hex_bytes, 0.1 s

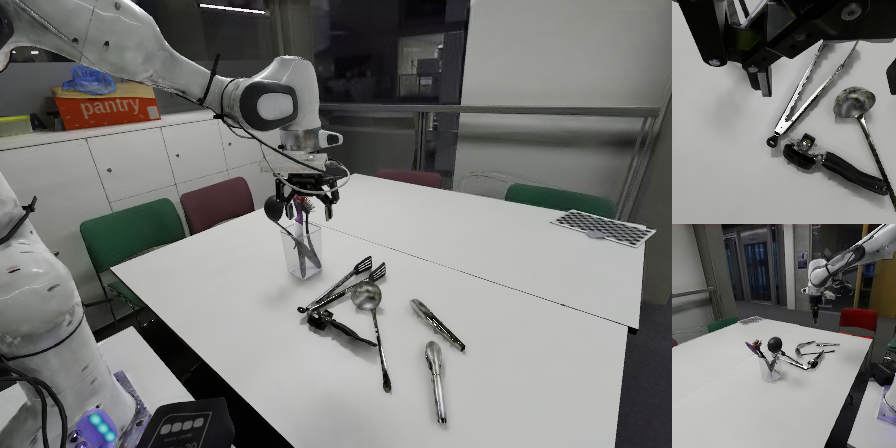R -80 313 715, 1 100 1, 97 -1 -23, 87. Camera 635, -2 42 91, 100 6 0

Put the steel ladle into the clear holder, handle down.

8268568787F37FC7D6006
